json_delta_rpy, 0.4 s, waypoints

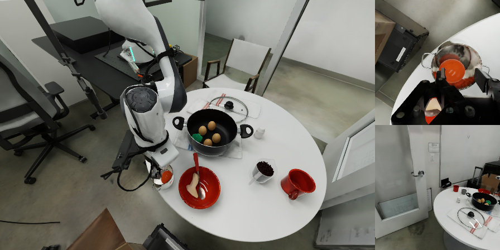R 547 -424 98, -1 -2 -100, -58 81 -1, 48. Camera 775 -556 631, -40 53 -75, 79 61 1

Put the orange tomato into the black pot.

{"arm": {"position": {"x": 0.6, "y": -3.8, "z": -14.2}, "rotation": {"roll": 1.4, "pitch": -0.4, "yaw": -3.0}}}
